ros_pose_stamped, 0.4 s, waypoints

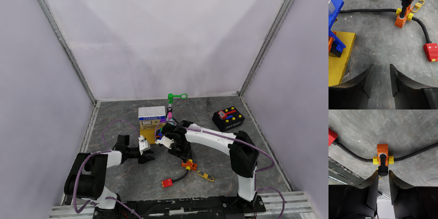R 221 -49 90, -1 1 -100, 90 -44 -1, 21. L 259 126 59, 13 -94 -32, -99 -14 2, 36. Camera -123 67 893, 65 -2 -76, -5 -100 -2
right_pose: {position: {x: 0.2206, y: -0.0486, z: 0.0903}, orientation: {x: -0.850, y: -0.527, z: 0.001, w: 0.006}}
right_gripper: {position: 0.0209}
left_pose: {position: {x: 0.2590, y: 0.1264, z: 0.0591}, orientation: {x: 0.617, y: -0.528, z: 0.436, w: 0.387}}
left_gripper: {position: 0.0360}

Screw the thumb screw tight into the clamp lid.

right_pose: {position: {x: 0.2186, y: -0.0466, z: 0.0850}, orientation: {x: -0.883, y: -0.469, z: 0.004, w: -0.006}}
right_gripper: {position: 0.0000}
left_pose: {position: {x: 0.2590, y: 0.1264, z: 0.0591}, orientation: {x: 0.616, y: -0.528, z: 0.437, w: 0.388}}
left_gripper: {position: 0.0358}
